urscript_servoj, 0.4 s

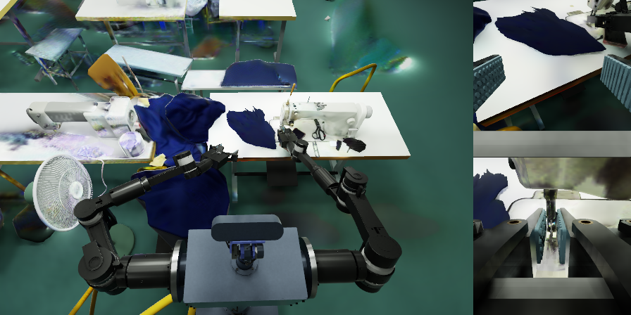R joints -23 87 -17 8 12 80, 864 -293 31, 91 4 -42, 4 -100 1, 10. L joints 7 58 -93 137 -40 124, 614 32 172, 73 -44 -53, -47 -88 8, 84. Camera -136 38 1234, 55 -3 -84, -3 -100 2
servoj([-0.3937, 1.5234, -0.3016, 0.1479, 0.2171, 1.3991]) # right
rq_move(224) # right
servoj([0.1178, 1.0071, -1.6232, 2.3946, -0.6930, 2.1659]) # left
rq_move(0) # left

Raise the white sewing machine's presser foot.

servoj([-0.3924, 1.5201, -0.3061, 0.1446, 0.2168, 1.4023]) # right
rq_move(172) # right
